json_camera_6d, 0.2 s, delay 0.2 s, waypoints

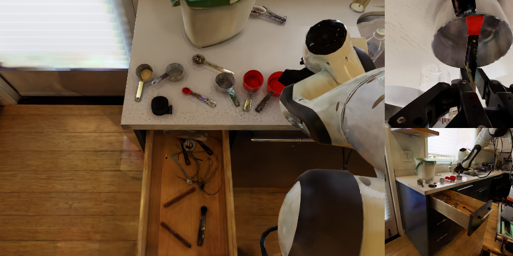R 393 -161 785, 44 3 90, -67 -66 34, 16. Camera 691, 0 -46 -89
{"arm": {"position": [0.393, -0.161, 0.785], "rotation": [-0.604, 0.748, 0.273, -0.665, -0.663, 0.344], "gripper": 0.016}}

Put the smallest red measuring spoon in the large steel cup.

{"arm": {"position": [0.393, -0.161, 0.785], "rotation": [-0.608, 0.746, 0.270, -0.663, -0.665, 0.343], "gripper": 0.027}}
